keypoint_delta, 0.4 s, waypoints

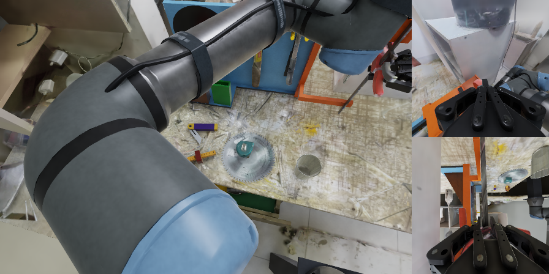R 412 604 439, -92 29 25, -26 -1 -96, 26. L 414 356 449, 66 57 48, 59 0 -81, 0. Camera 1296, -13 91 39, 99 14 0

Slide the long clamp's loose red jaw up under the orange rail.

R500479500500499497502500506 L500500500497500504503500496
